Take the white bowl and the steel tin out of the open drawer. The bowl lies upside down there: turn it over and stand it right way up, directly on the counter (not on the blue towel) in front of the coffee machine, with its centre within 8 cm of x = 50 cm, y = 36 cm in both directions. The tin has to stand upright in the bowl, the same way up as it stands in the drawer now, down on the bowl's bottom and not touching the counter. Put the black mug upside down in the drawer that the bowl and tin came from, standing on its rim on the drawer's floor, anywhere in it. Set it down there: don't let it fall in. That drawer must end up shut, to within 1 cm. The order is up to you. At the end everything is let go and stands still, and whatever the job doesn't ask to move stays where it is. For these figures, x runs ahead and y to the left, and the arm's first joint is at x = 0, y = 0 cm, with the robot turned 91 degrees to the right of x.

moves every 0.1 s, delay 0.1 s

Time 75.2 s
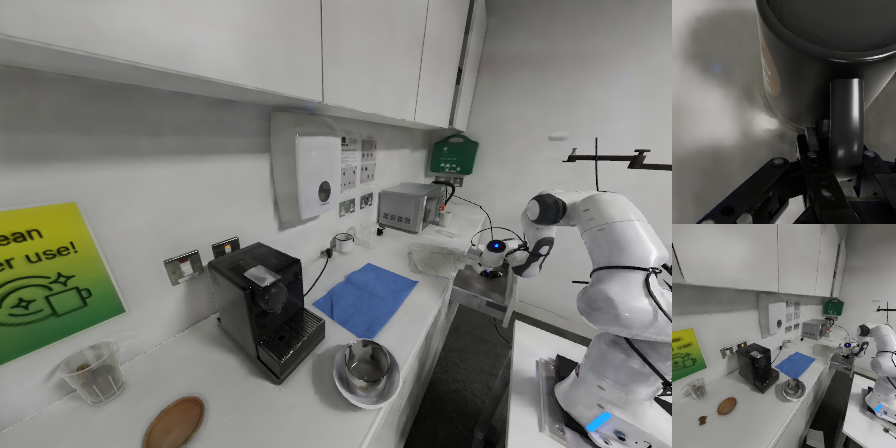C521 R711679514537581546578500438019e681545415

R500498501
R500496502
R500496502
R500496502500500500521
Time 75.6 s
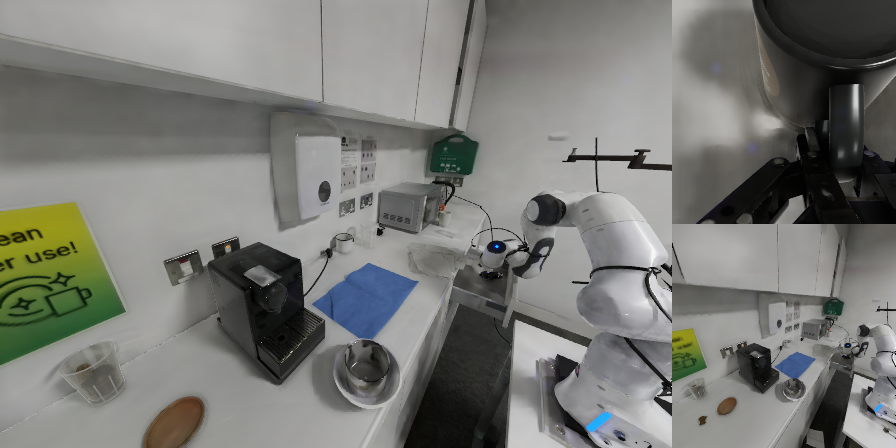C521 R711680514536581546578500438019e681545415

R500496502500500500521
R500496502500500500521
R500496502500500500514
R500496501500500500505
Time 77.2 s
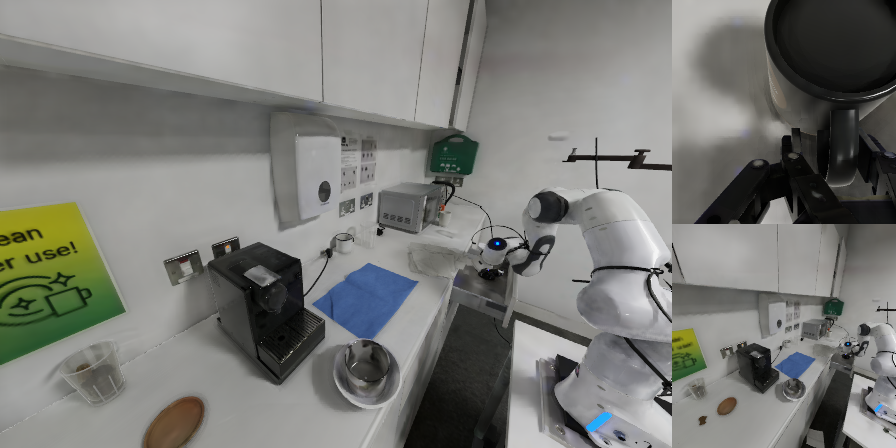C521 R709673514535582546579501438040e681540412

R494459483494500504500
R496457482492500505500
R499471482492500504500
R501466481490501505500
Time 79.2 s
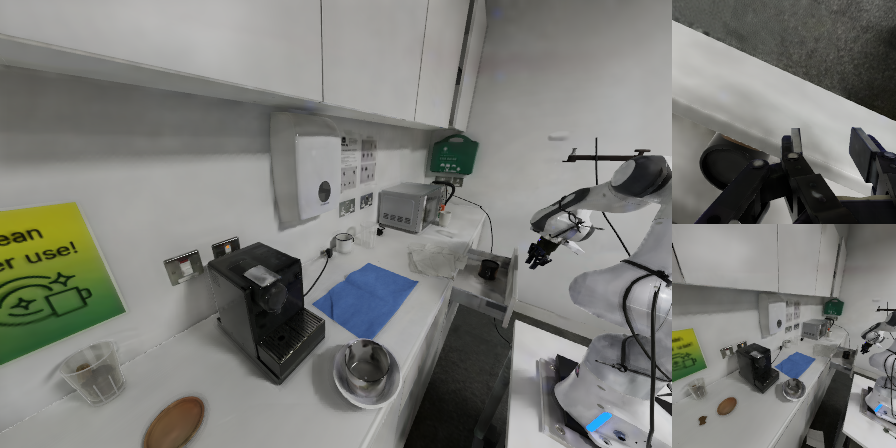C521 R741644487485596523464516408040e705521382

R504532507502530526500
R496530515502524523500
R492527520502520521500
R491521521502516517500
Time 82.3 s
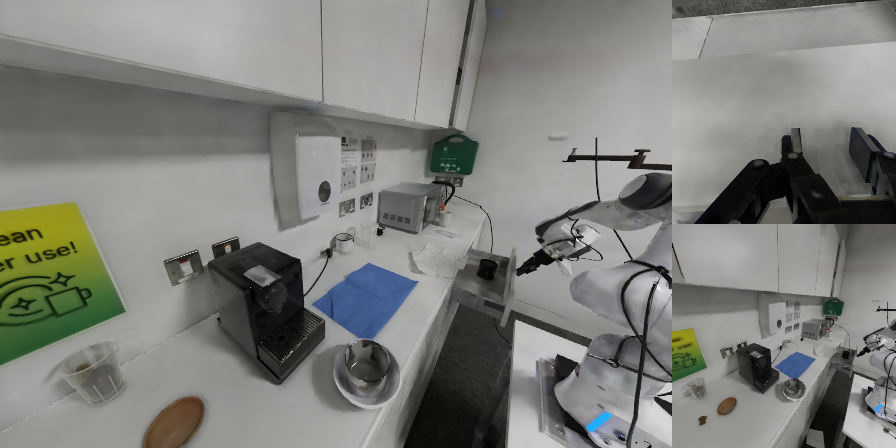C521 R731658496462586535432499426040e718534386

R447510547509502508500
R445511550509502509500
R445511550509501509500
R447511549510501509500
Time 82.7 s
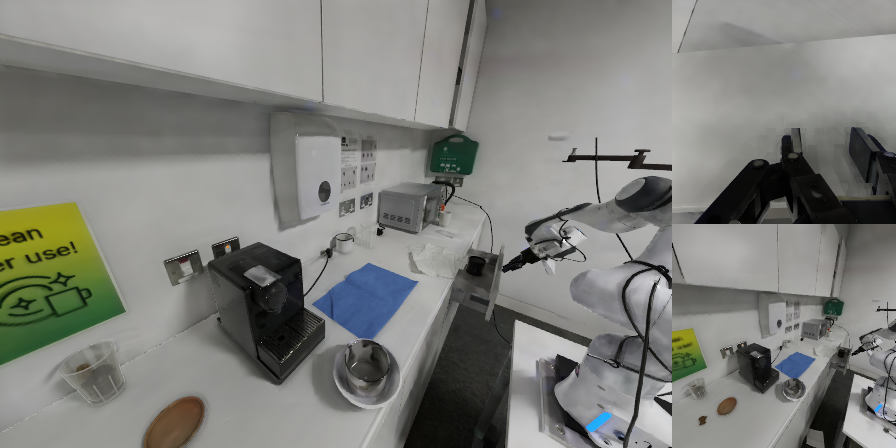C521 R718658506455580540432499427040e719538389

R449511548510501508500
R451512547510501508500
R453512546510501507500
R454512545510501507500
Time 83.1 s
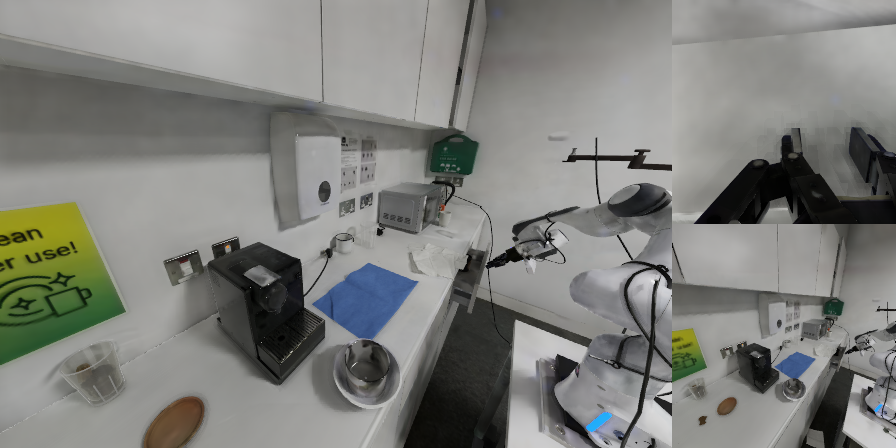C521 R704659517449573545432498427040e720545394

R459511541509501506500
R464511537509502506500
R472510531507502504500
R479509525505502502500
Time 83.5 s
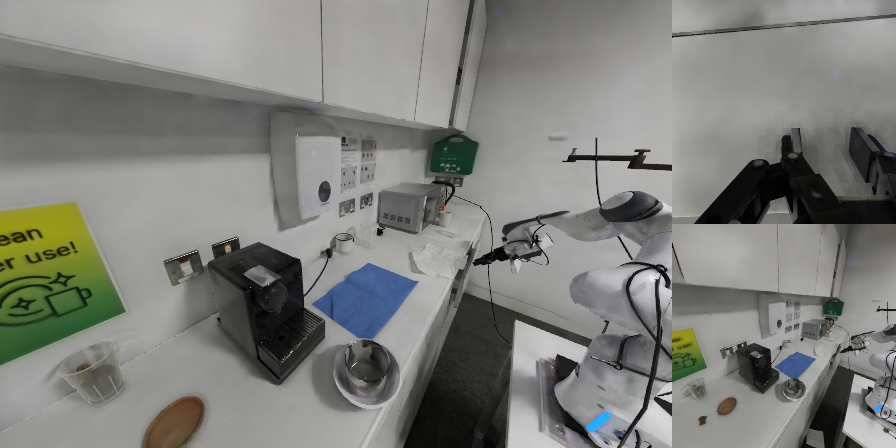C521 R693660525444566550432498427040e720552398

R484509521504501500500
R486507518503501499500
R486506517503501499500
R486506517502502499500
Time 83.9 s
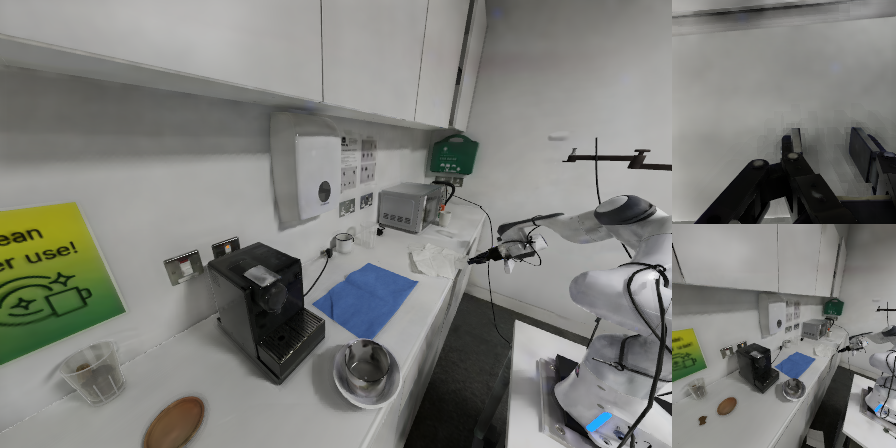C521 R689661529443565551432498426040e719555400

R489506515502502499500
R491506513502502499500
R494506511502502499500
R496507509502502499500
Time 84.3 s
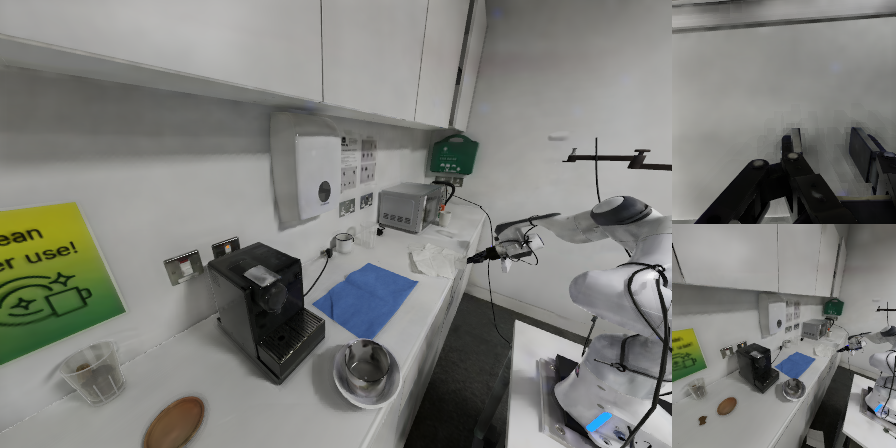C521 R687661530443564551433498426040e718556401

R496507508501503499500
R496507508501502499500
R495506507
R496505505
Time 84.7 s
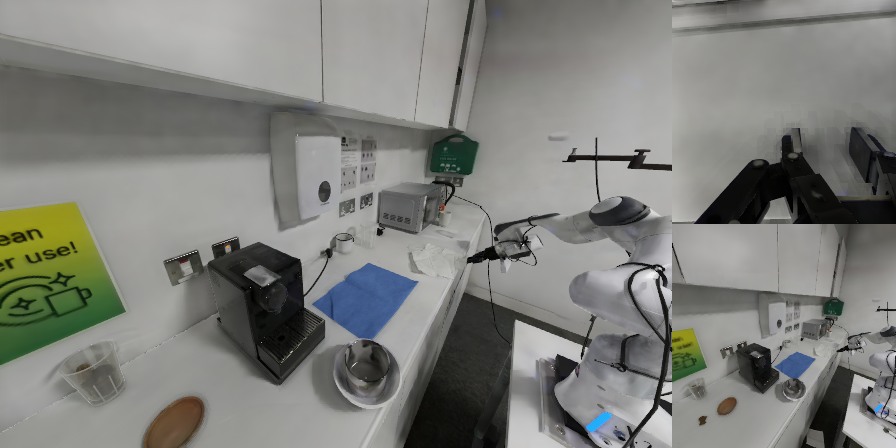C521 R687661532444564552431498427040e718556402

R497504504
R503499497501500499540
R509494491501500499540
R518487482501500499540
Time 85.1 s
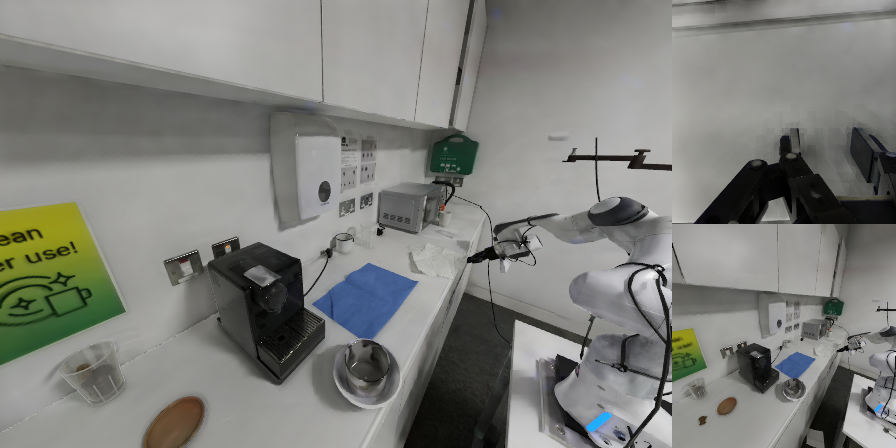C521 R687661532444564553431499428051e718556402

R528479472500500499537
R532475465500500499528
R530474460499499499519
R521479460498497499510
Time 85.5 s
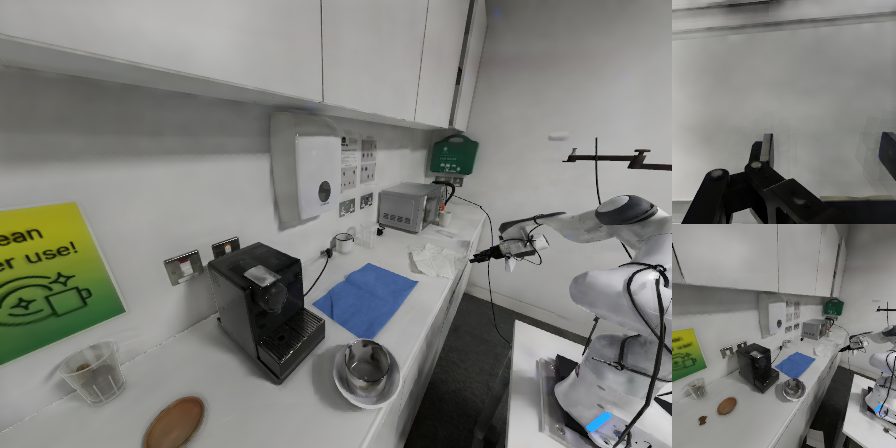C521 R696656530446563556429501430086e720554398

R513484463498497499500
R505490470498497499500
R500493475498497500500
R498496479498497500500
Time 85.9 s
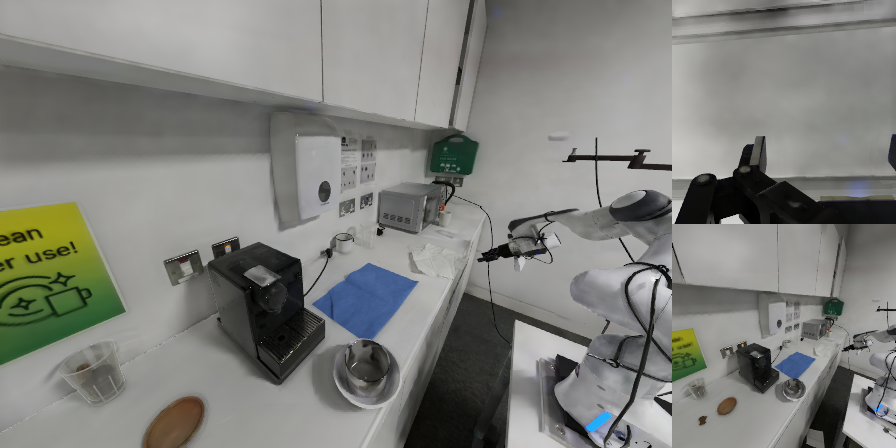C521 R700653525446563555429501429088e722550394

R498496481498497500500
R499496481498497500500
R500496482498497500500
R501496483
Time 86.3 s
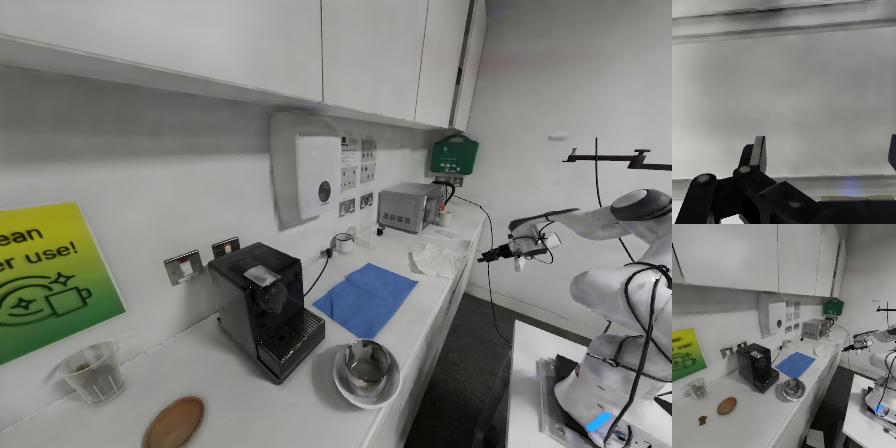C521 R699653524444563554430500428088e723548393

R501497487
R500499492
R499500497
R498501501
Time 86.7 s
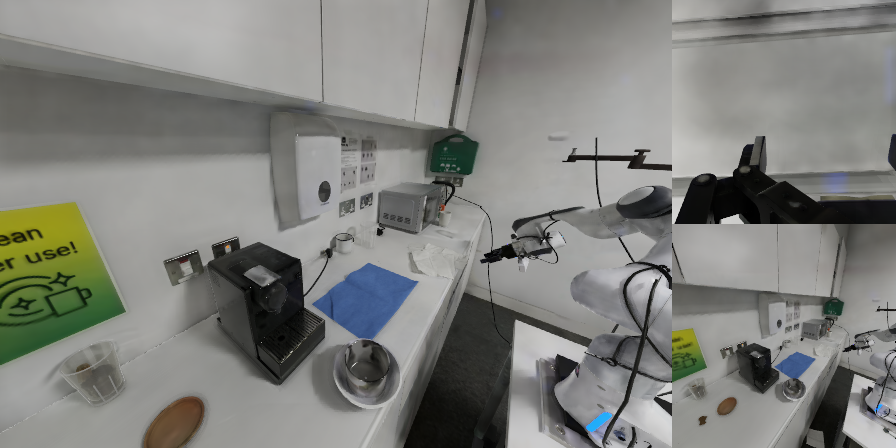C521 R699652520444564552431499427088e723546391

R499501503
R500501504
R501501504
R501501504
R501501504
R501501504
R501501504
R501501504
R501501504
R501502503
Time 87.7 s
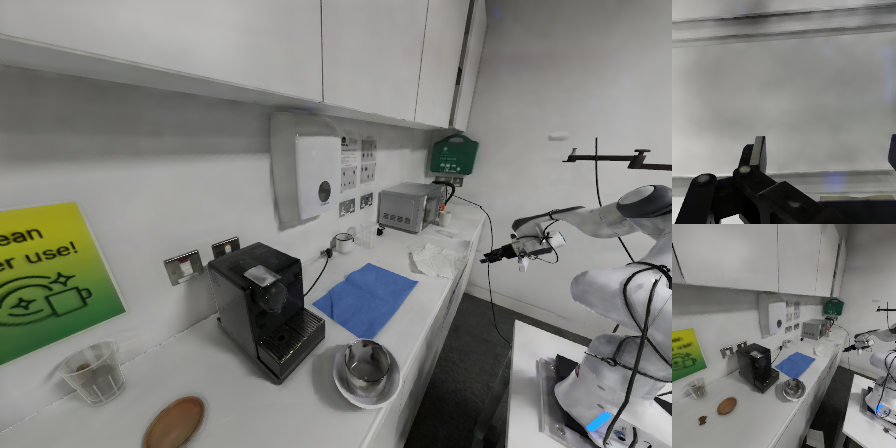C521 R699652520444564552432500427088e723546391

R501502502
R501503501
R500502501
hold
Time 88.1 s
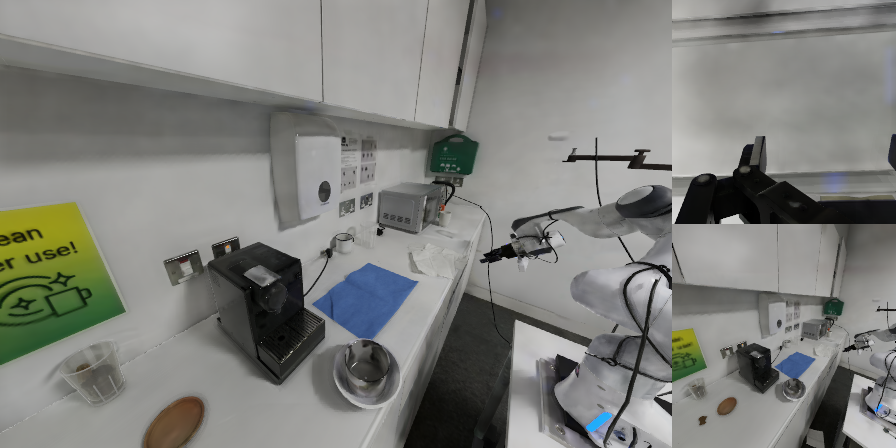C521 R699652520444564552431500427088e722546391

hold
hold
hold
hold
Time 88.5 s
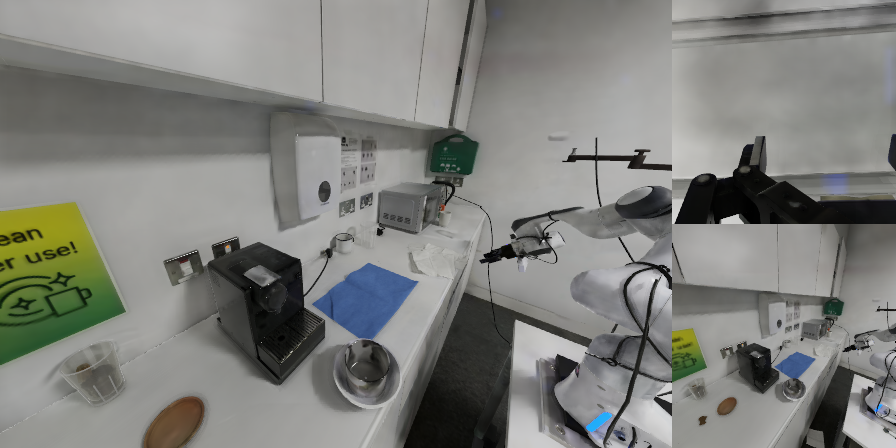C521 R699652521444564552431499427088e723546392

hold
hold
hold
hold
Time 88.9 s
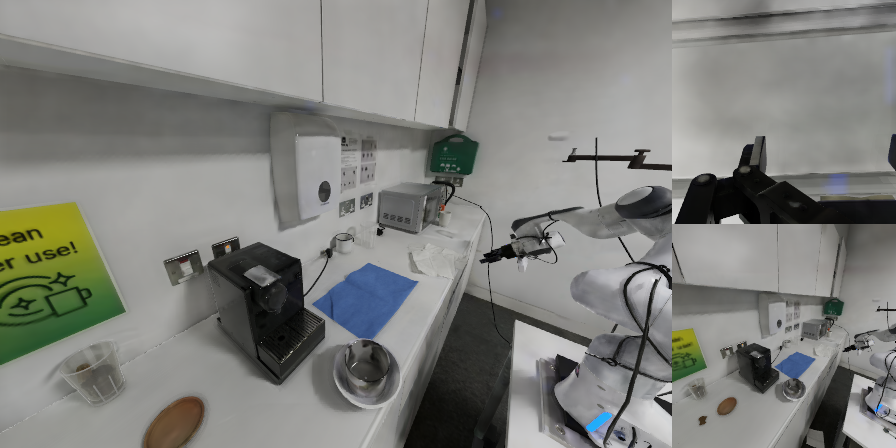C521 R699652521444564552431499427088e723546392

hold
hold
hold
hold
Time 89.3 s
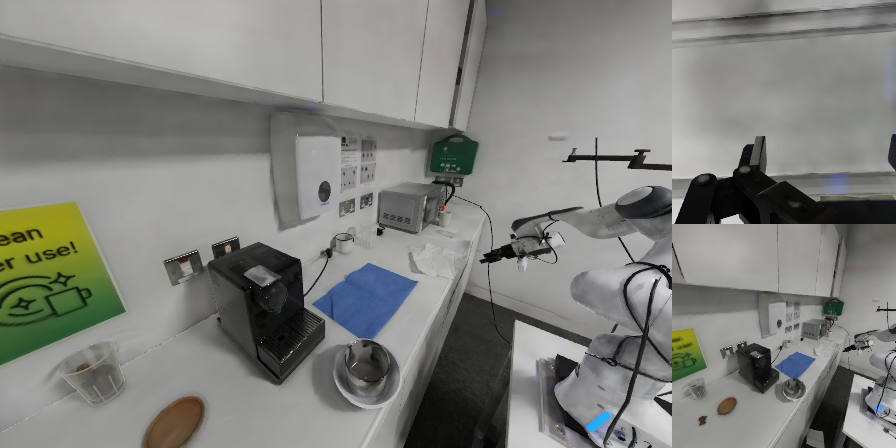C521 R699652521444564552431499427088e723546392

hold
hold
hold
hold
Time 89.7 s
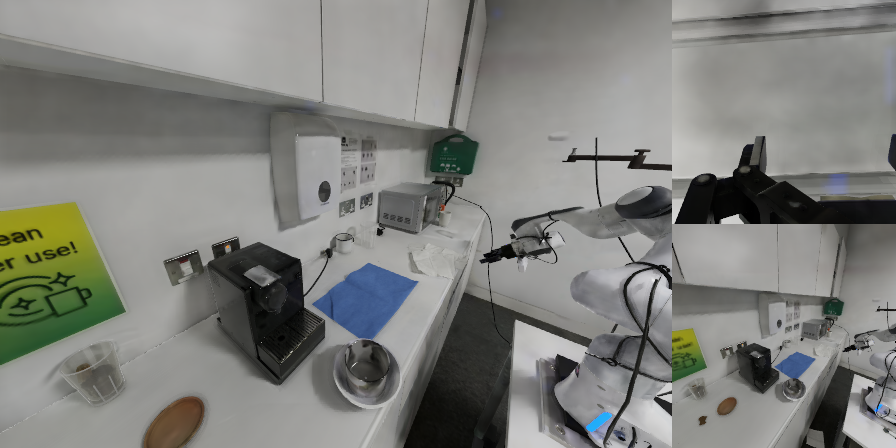C521 R699652521444564552431499427088e723546392

done
